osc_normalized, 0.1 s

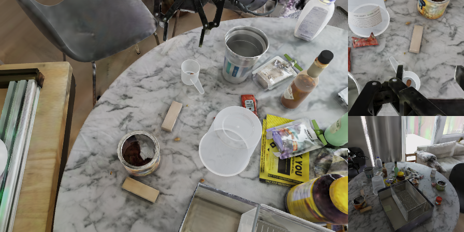R 459 210 132, -19 -63 -75, -97 24 4, 70. Camera 414 -177 549, 3 45 -90, 100 -6 0

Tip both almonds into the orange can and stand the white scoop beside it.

[-0.001, 0.005, -0.043, -0.126, 0.016, 0.067, -0.66]
